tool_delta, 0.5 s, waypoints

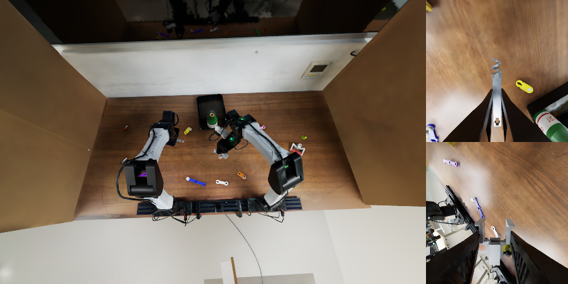R 34 752 249, -46 86 -23, 63 50 60, 46. L -244 810 342, -15 96 22, 28 -18 94, 13. Camera 910, -1 93 37, 100 1 0

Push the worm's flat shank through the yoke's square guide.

R492453475545522527454 L445510445456469509487
